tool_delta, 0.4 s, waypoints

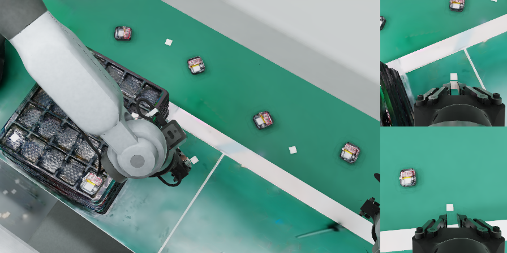R 399 939 136, 21 93 29, 80 1 -61, 22. L -9 939 248, 29 93 21, 58 0 -81, 14. Camera 973, 0 94 33, 100 0 0

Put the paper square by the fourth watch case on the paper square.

R508497522500500500501 L513500520500500500499
